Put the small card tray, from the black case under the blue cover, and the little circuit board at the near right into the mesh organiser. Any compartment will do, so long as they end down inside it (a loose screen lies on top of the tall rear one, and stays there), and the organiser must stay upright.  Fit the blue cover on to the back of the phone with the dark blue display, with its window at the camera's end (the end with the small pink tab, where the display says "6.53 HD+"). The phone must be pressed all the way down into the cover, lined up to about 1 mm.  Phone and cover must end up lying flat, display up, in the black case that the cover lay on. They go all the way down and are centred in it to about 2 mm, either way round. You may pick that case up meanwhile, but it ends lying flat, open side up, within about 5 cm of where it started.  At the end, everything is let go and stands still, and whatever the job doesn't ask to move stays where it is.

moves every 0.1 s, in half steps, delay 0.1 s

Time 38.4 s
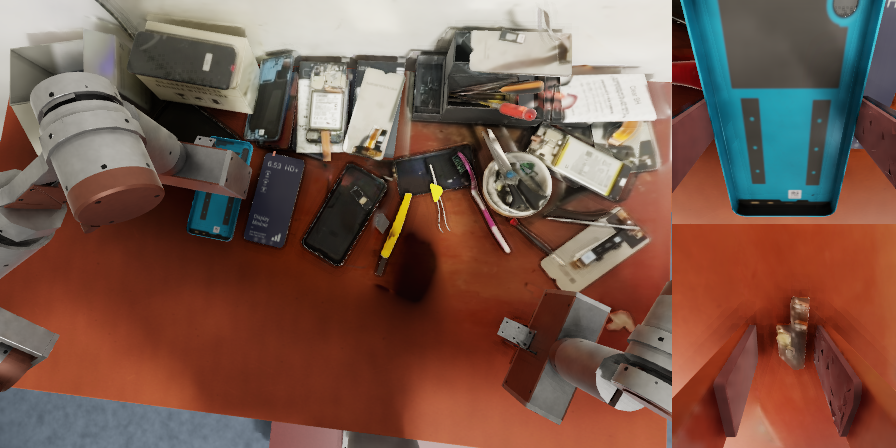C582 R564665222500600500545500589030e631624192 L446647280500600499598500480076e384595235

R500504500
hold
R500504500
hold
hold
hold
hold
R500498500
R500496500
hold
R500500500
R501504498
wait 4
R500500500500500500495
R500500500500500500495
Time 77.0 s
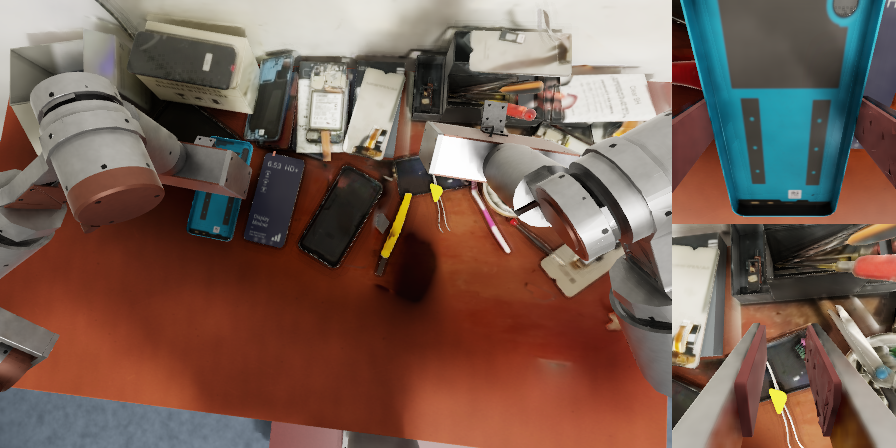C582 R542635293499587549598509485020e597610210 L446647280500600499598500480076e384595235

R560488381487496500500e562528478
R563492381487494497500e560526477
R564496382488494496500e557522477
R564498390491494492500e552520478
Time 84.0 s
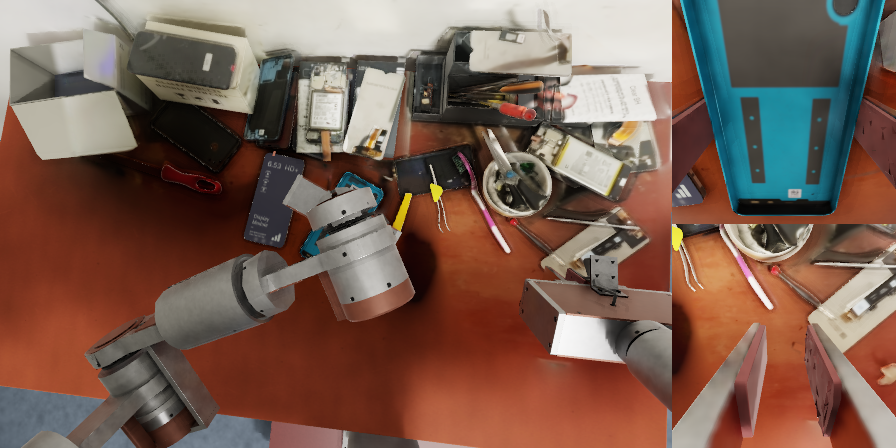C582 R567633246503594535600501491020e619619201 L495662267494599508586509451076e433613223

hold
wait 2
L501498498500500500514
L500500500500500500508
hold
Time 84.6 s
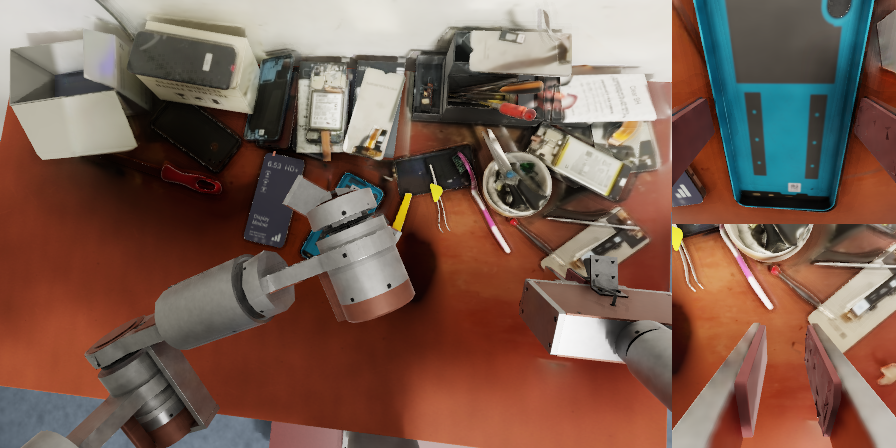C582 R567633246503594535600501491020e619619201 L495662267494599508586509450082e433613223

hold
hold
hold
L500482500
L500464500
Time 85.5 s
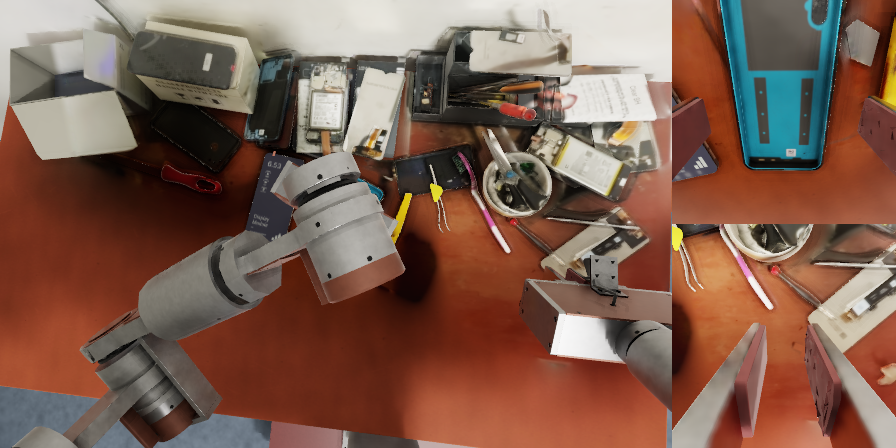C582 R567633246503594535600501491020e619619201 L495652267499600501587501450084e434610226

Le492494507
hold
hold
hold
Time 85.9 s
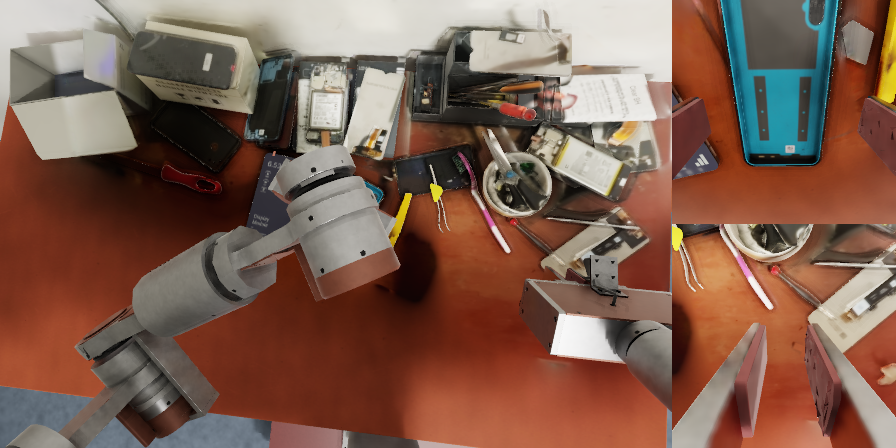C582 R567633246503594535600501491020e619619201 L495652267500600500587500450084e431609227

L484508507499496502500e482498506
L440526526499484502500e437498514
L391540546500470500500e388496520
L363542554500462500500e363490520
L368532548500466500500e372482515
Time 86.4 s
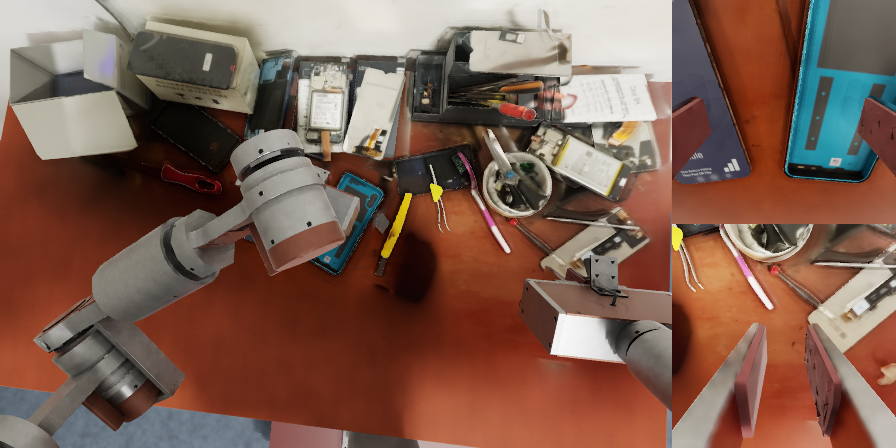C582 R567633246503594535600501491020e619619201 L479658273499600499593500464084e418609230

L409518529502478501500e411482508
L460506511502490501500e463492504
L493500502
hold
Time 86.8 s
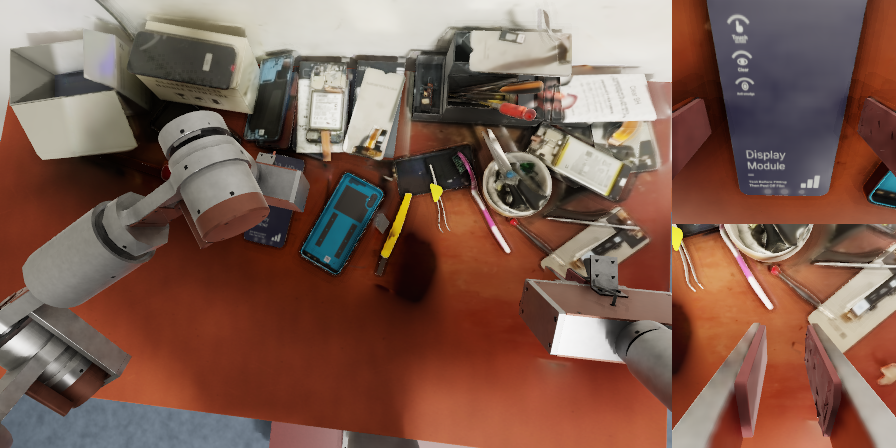C582 R567633246503594535600501491020e619619201 L464661278499600500597501477084e402606231

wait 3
L500502500
L498504499
L497506500
L499506502500502500500
L500504500
L500504500
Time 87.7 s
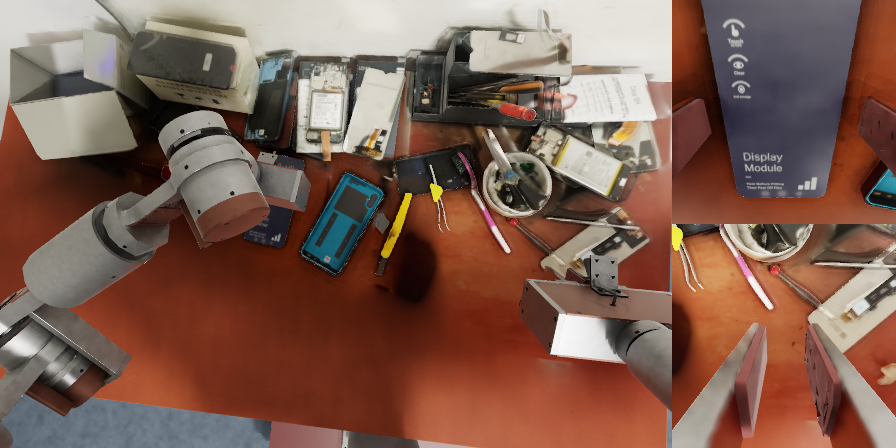C582 R567633246503594535600501491020e619619201 L465661279500600500597500477084e402607231

L500506500e509510492
L500504500e509512492
L501506498
L500506500
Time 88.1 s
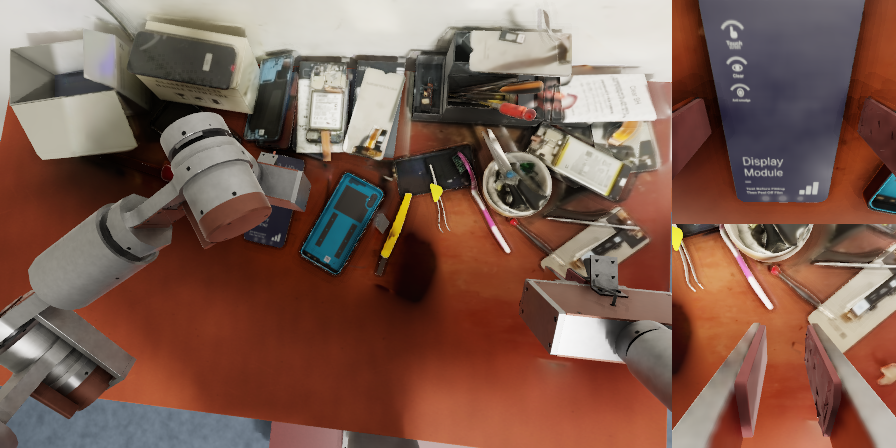C582 R567633246503594535600501491020e619619201 L465662279500600501597500477084e403608230

L500504500
L500504500
L500506500
L500506500
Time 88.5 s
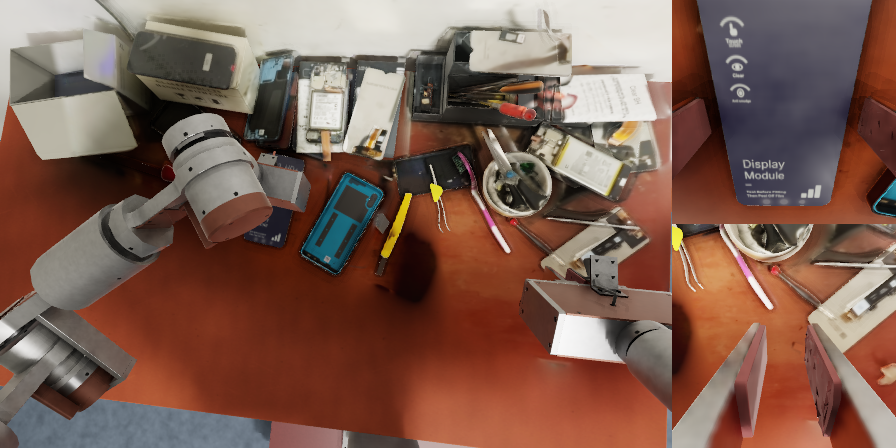C582 R567633246503594535600501491020e619619201 L464663279500600500597501477084e403608230

L500504500
L500504500
L500504500
hold
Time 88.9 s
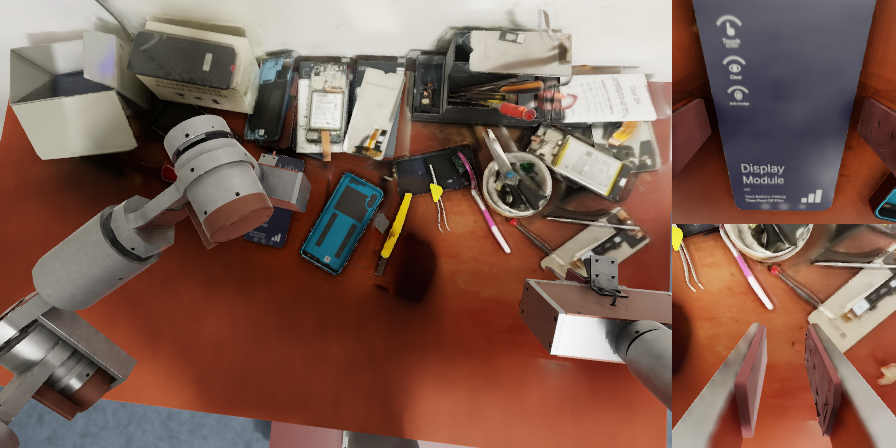C582 R567633246503594535600501491020e619619201 L464664279500600500597500477084e403608230

hold
hold
hold
L500502500
L500504500
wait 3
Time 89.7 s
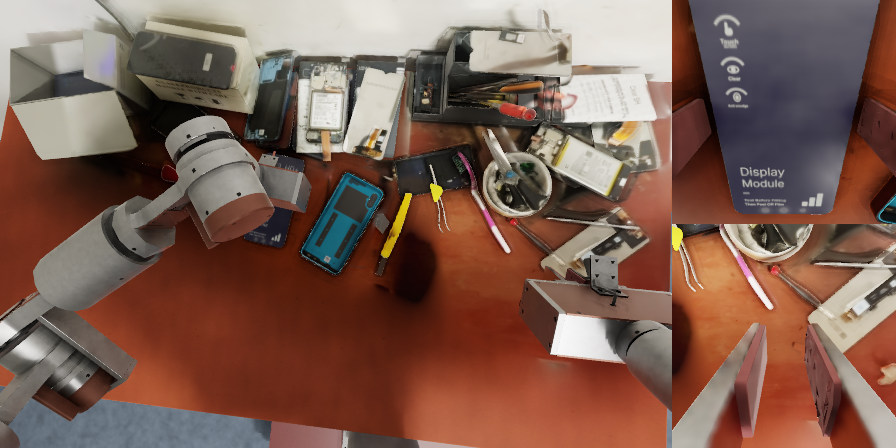C582 R567633246503594535600501491020e619619201 L464664279500600500597500477084e403609229

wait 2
L500502500500500500491
L500502500500500500491
L500500500500500500482
L500500500500500500482
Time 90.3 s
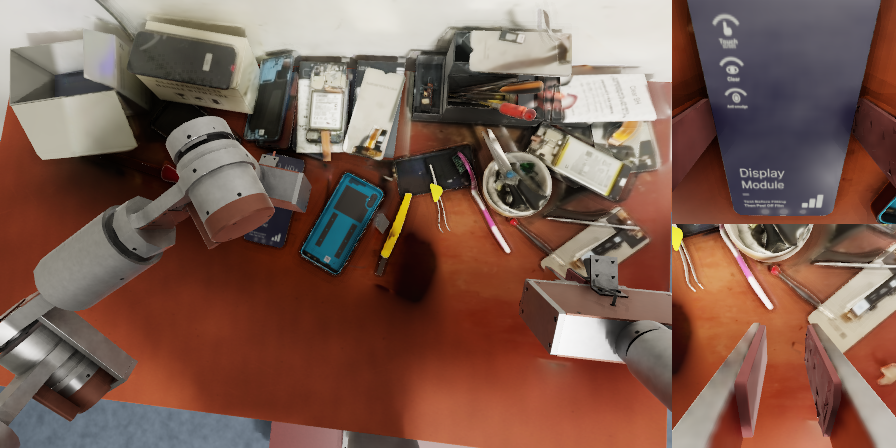C582 R567633246503594535600501491020e619619201 L464665279500600500597500477075e403609229

L500500500500500500482
L500500500500500500491
L500500500500500500491
L500490500500500500491
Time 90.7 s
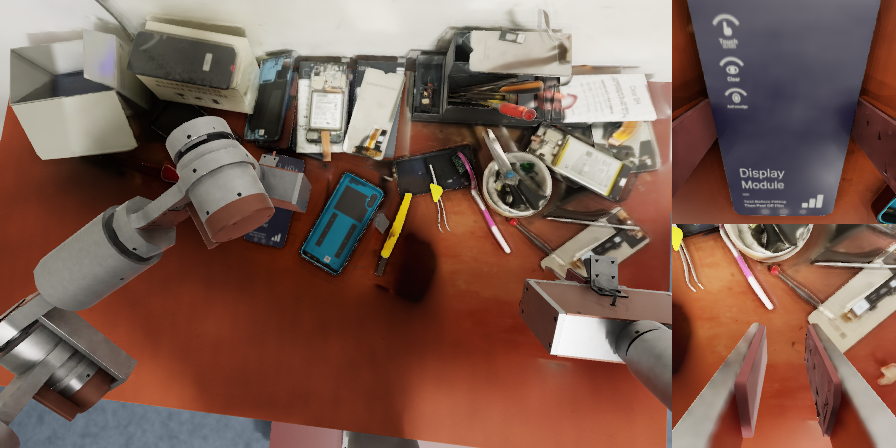C582 R567633246503594535600501491020e619619201 L464665279500600500597500477074e403608229

L498480499
L500466500
L500456500
L500472503
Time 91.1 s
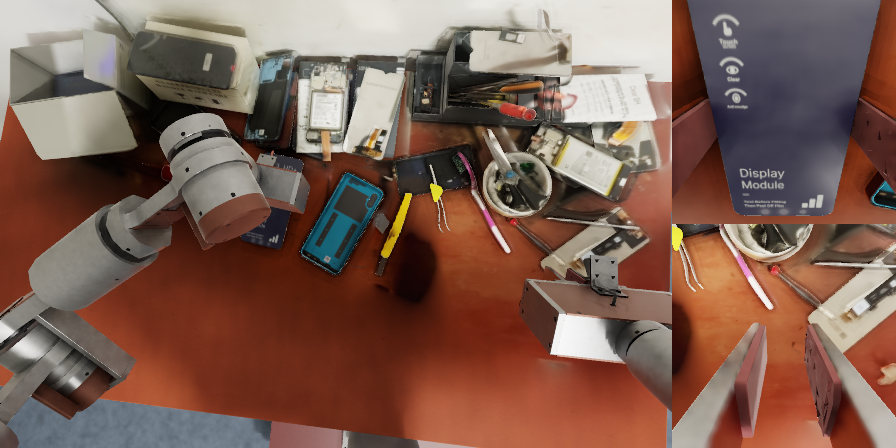C582 R567633246503594535600501491020e619619201 L464661278499600500597501477074e403608230

L500492503
hold
hold
L513496500500504500490
L523492500500506500490
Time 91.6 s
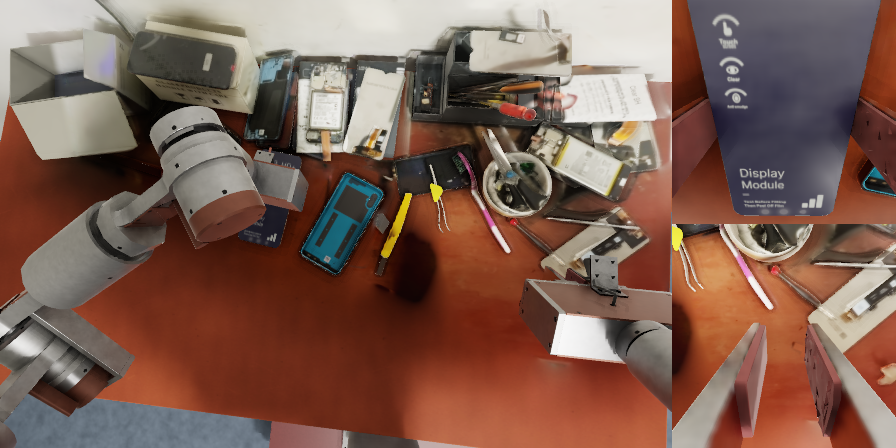C582 R567633246503594535600501491020e619619201 L465658278500600500597501476074e404606231

L527490501500508500490
L527490501500508500490
L529490503500506500490
L529490503500506500490
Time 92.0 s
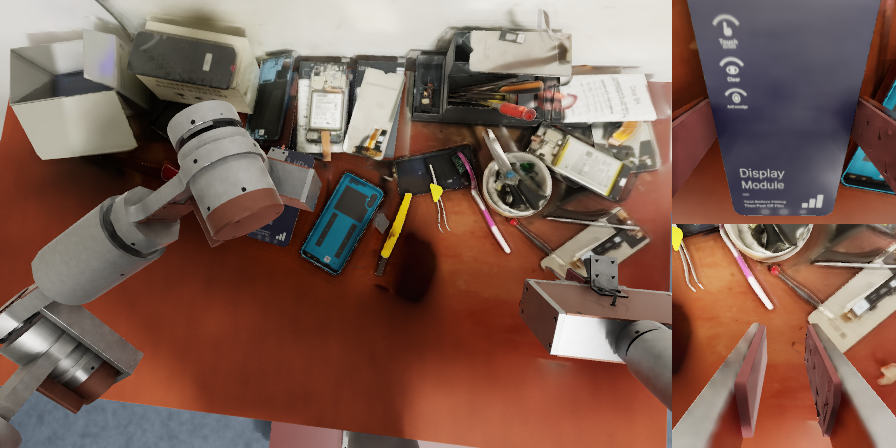C582 R567633246503594535600501491020e619619201 L470656279500600500596500472074e408605233

L520494501
L518498499500506500490e521504496
L524500502500508500490e527504496
L530502501500508500490
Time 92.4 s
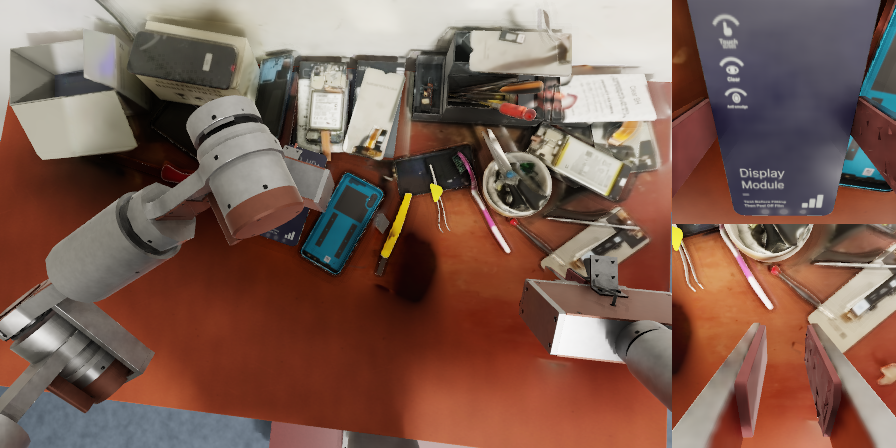C582 R567633246503594535600501491020e619619201 L475655279500600500594501467074e412604234

L530502501500508500490
L530500501501506498490
L527500501501506498490
L524500502500508500490
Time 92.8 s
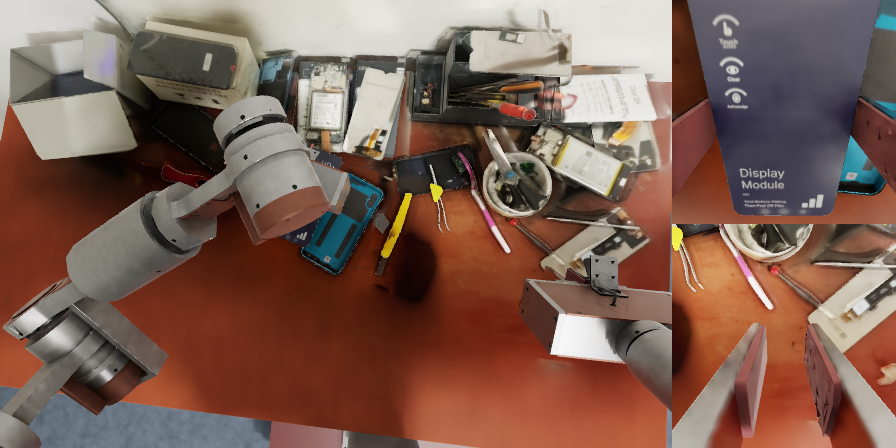C582 R567633246503594535600501491020e619619201 L481656279500600500593500462074e417603234

L516500503e521502496
L514500501500504500490e521504494
L518502499
L518500499500504500490
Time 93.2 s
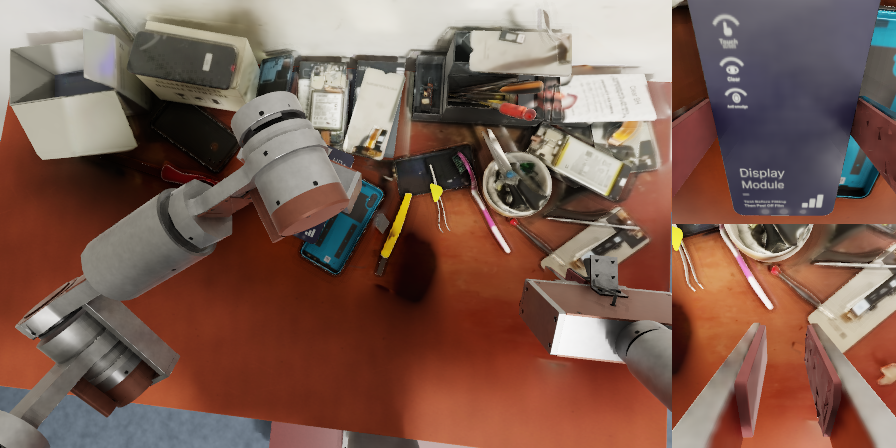C582 R567633246503594535600501491020e619619201 L484655280500600501591500459074e421603234

L516500500
L514500501500504500490
L513500503
L512500502501504498490
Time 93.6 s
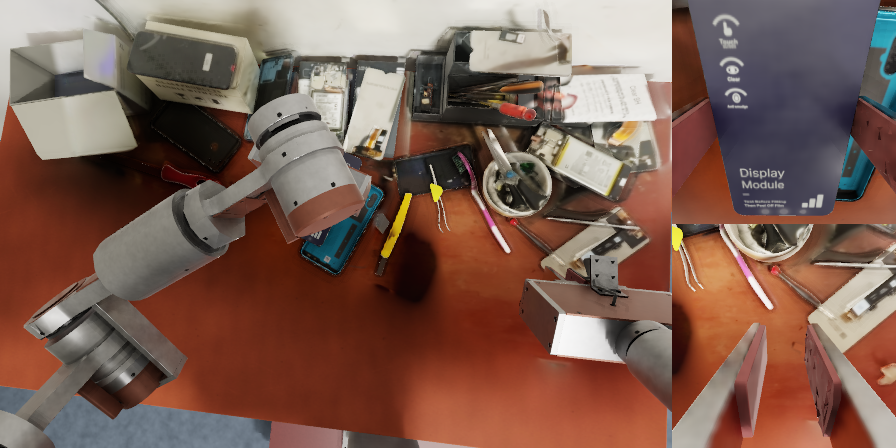C582 R567633246503594535600501491020e619619201 L487656279500600500590500457074e424603234

L510500500
L508500499
L509500502500502500490
L507500501
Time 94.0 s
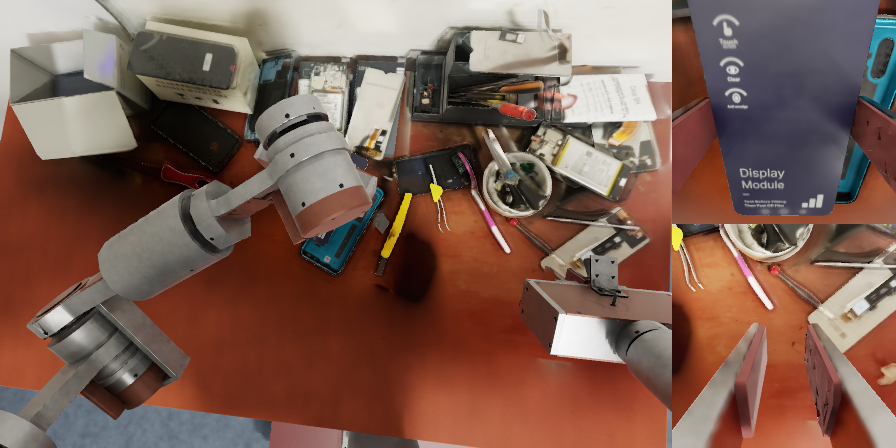C582 R567633246503594535600501491020e619619201 L489656279500600500589500455074e425602235

L507500501
L507500501500502500490
L506500499
L504500501
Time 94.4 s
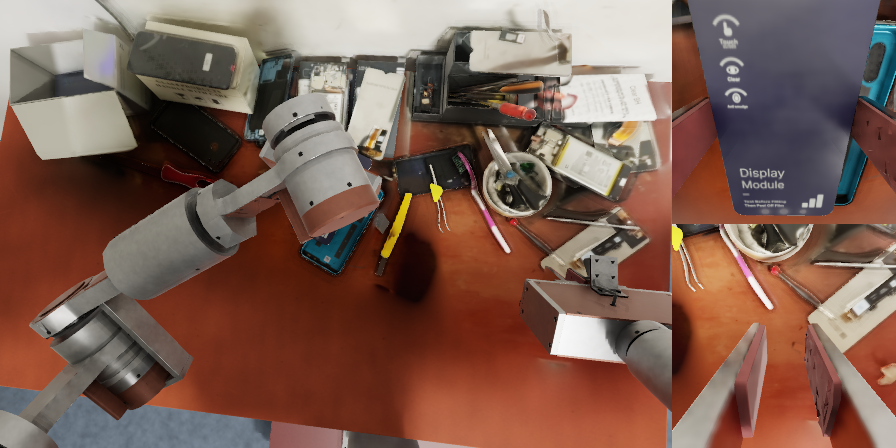C582 R567633246503594535600501491020e619619201 L491656279500600500589500454074e426602235

L504500501500502500490
L504500501
L507500501
L506500499
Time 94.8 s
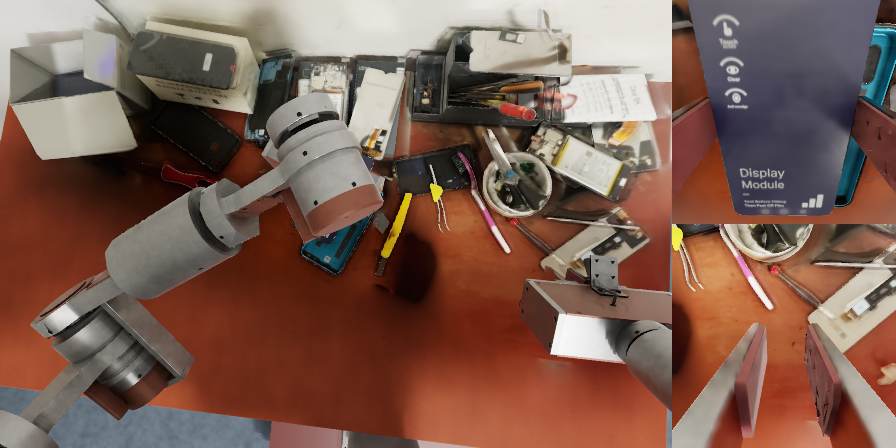C582 R567633246503594535600501491020e619619201 L492656280500600500588500453074e427601235

L504500501500502500490
L504500501
L504500501
L506500499500502500490
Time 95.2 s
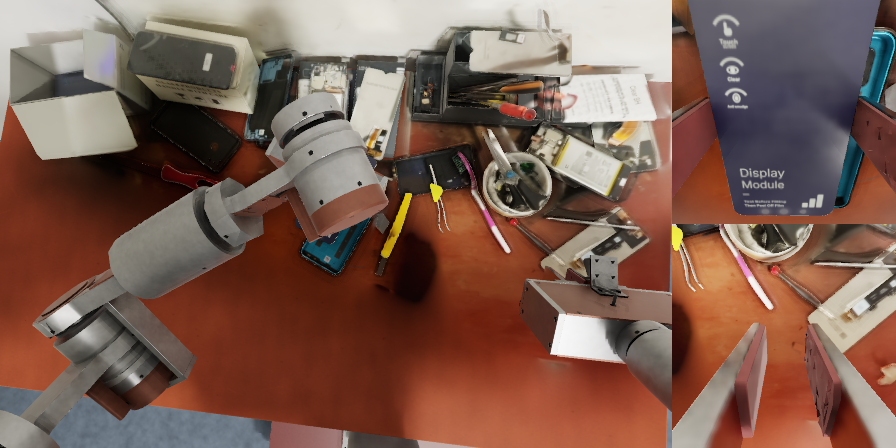C582 R567633246503594535600501491020e619619201 L493656280500600500588500452074e428601235

L504500501
hold
hold
hold
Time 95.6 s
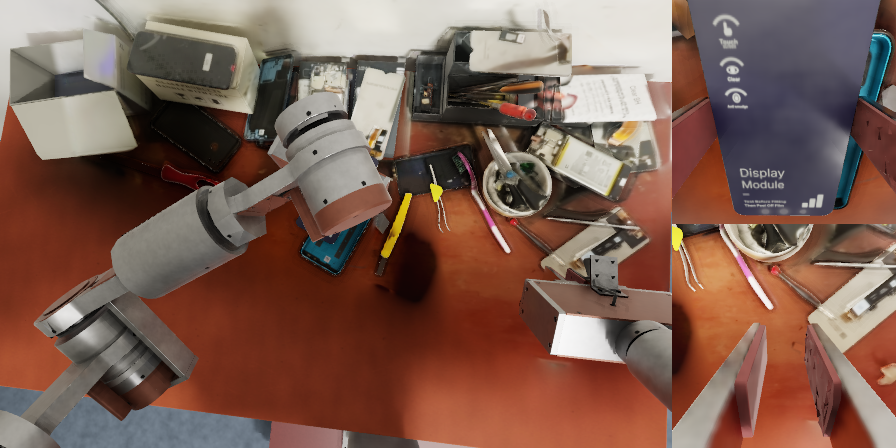C582 R567633246503594535600501491020e619619201 L493656280500600500587500452074e428602234

hold
L503508474e504522483
L508524427e508560449
L508528417e509566441
L505516455e505534468
L500506487
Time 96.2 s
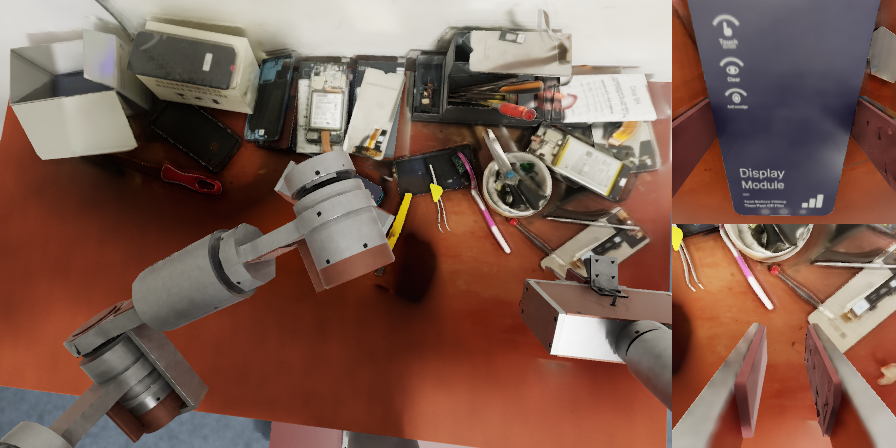C582 R567633246503594535600501491020e619619201 L495660268500600500587500451074e429610227

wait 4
L500502500
hold
L500504500
L500504500
L500504500
L500504500
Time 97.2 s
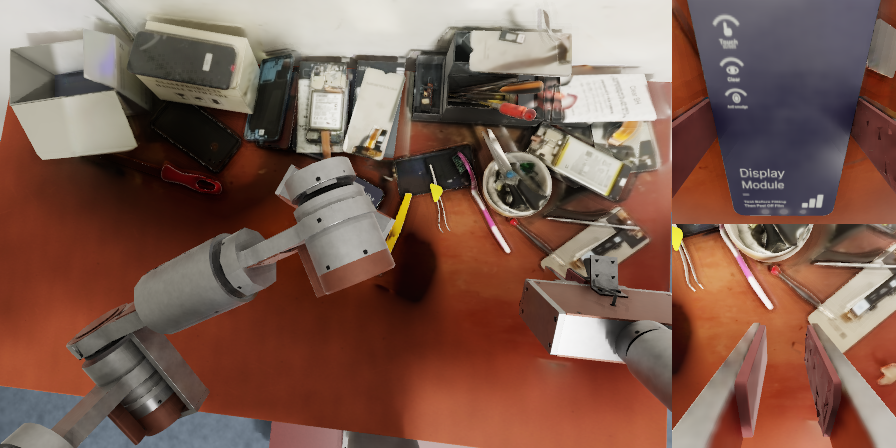C582 R567633246503594535600501491020e619619201 L495660268500600501587500451074e430610227

L500506500
L500506500
L500504500
L499504502
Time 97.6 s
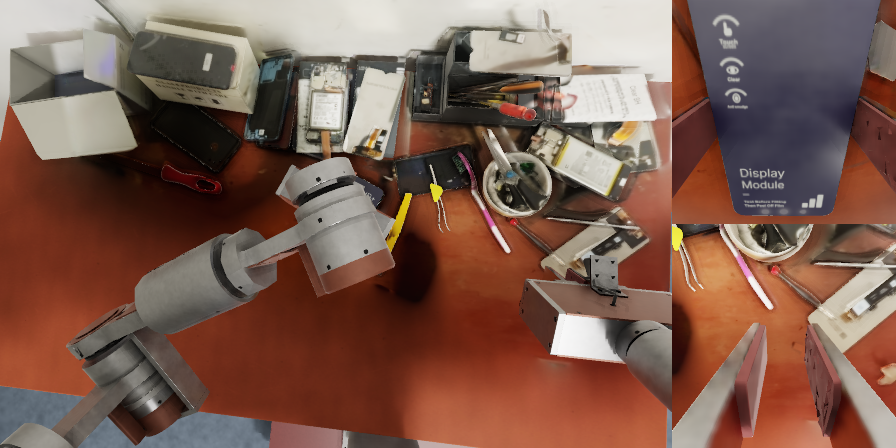C582 R567633246503594535600501491020e619619201 L495661268501600501587500451074e429611226

L502504501
L500504500
L500504500
L500506500
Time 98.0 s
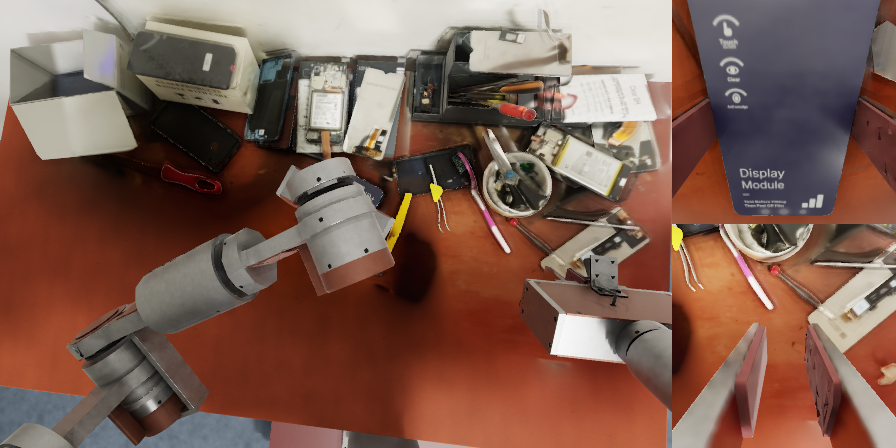C582 R567633246503594535600501491020e619619201 L495661268500600501587500451074e429611226

L500504500
L500504500
L500506500
L500506500
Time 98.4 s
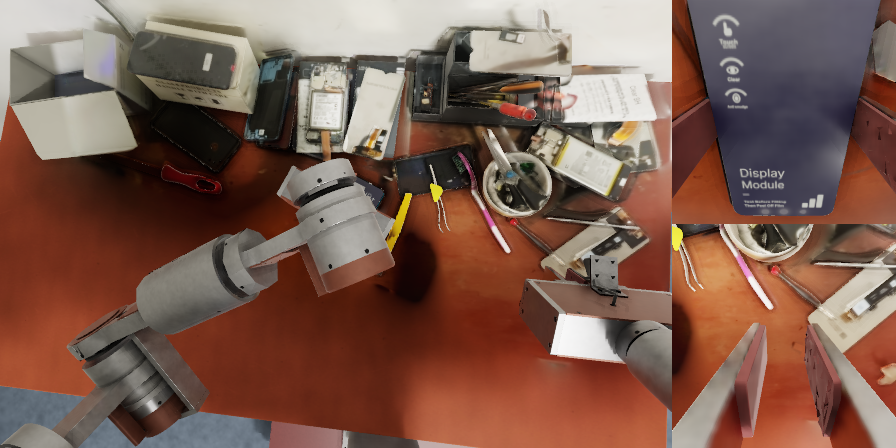C582 R567633246503594535600501491020e619619201 L495662268501600501587500451074e429611226

L500504500
L500504500
L500500500
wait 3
L500500500500500500514
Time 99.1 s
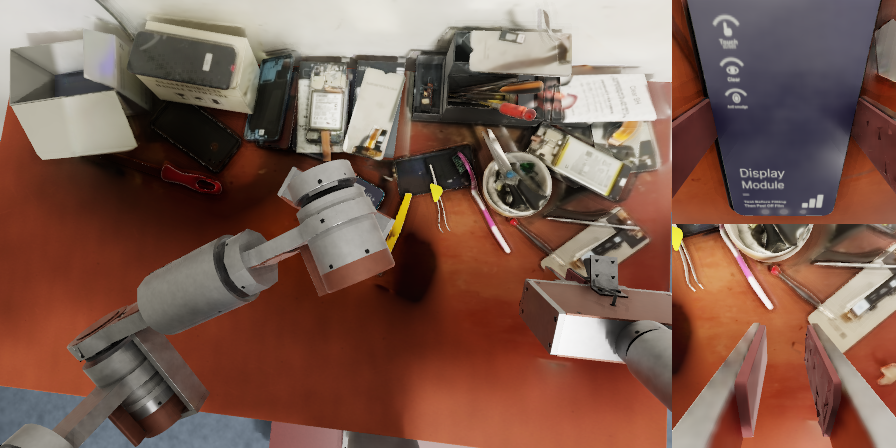C582 R567633246503594535600501491020e619619201 L495663268501600501587500451074e429611226

L500502500500500500511
L500502500500500500506
hold
hold
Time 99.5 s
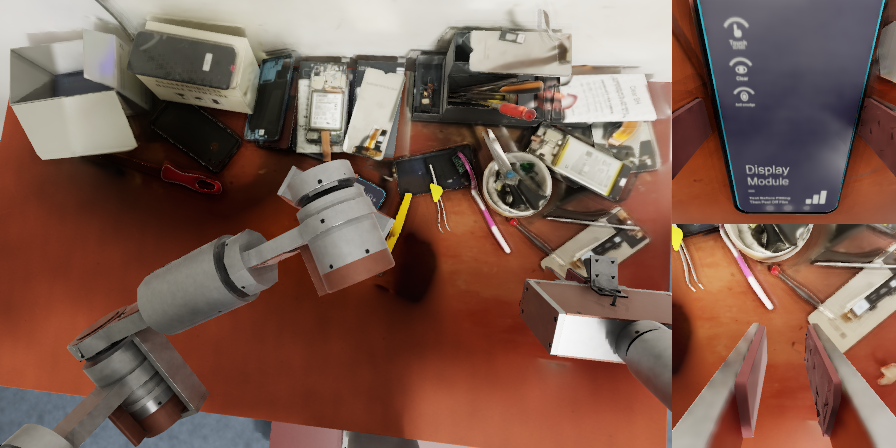C582 R567633246503594535600501491020e619619201 L495663268500600501587500451084e429611226

hold
L500482500
L500464500
L500476500
L502492501
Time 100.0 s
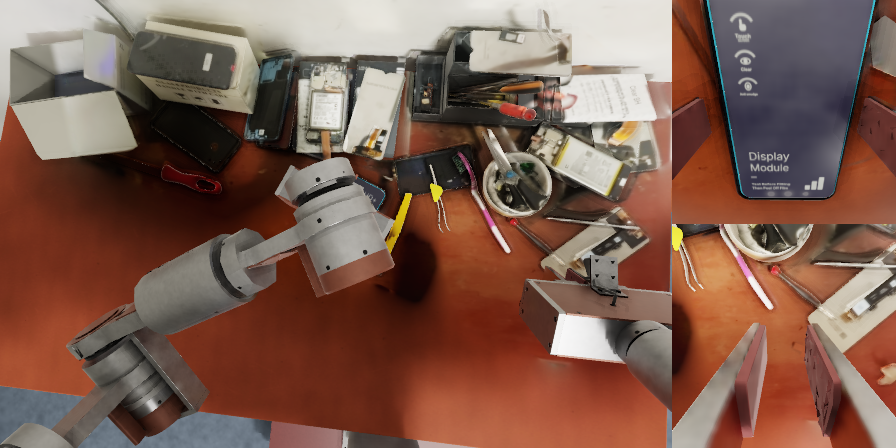C582 R567633246503594535600501491020e619619201 L495660268500600501587500451084e429611226

hold
hold
L500502500500500500491
L500502500500500500491
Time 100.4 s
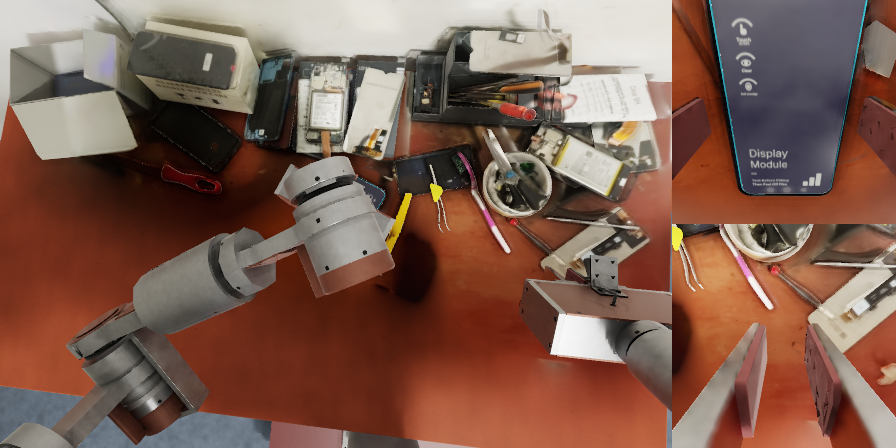C582 R567633246503594535600501491020e619619201 L495659268500600501587500451081e430610227

L500504500500500500482
L500504500500500500482
L500504500500500500482
L500504500500500500482
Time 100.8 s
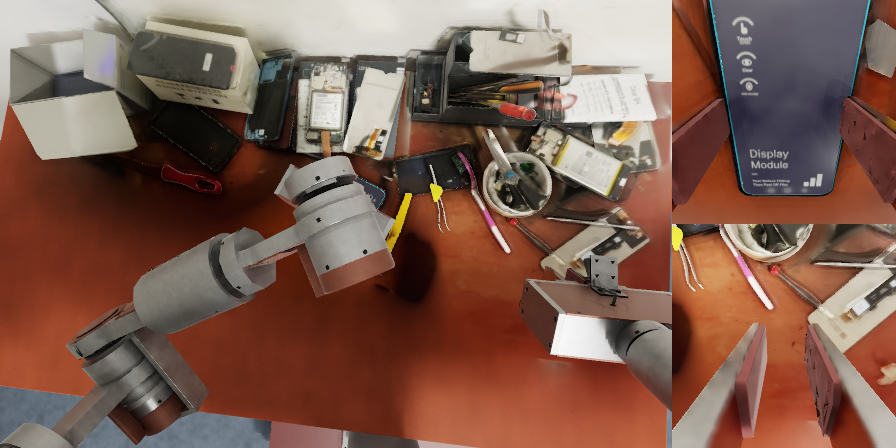C582 R567633246503594535600501491020e619619201 L495660268500600501587500451059e430610227

L500504500500500500487
L500504500500500500493
L500504500
L500506500
